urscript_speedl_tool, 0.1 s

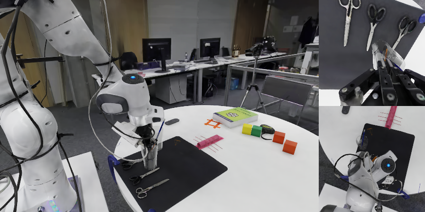R -68 447 651, 6 96 27, -72 -15 68, 6. Camera 579, -1 37 93, 100 3 0

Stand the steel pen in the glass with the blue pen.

speedl(in_tool([-0.007, 0.004, -0.020, 0.00, 0.00, 0.00]), a=5)
rq_move(254)
